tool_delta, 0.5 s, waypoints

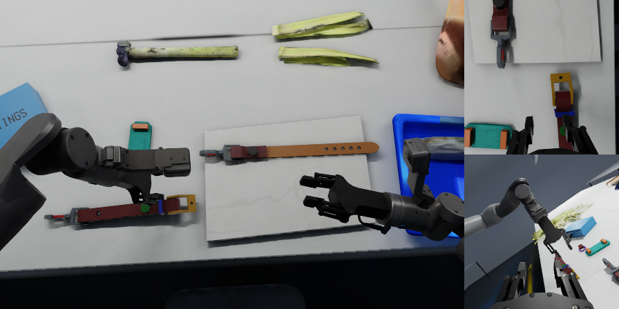R 129 647 126, -96 -23 15, 0 54 84, 38. L -145 752 160, 36 93 2, 8 -1 -100, 41. Camera 850, 0 96 28, 100 0 0

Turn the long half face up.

R500500500500500500501 L626438568499533503501
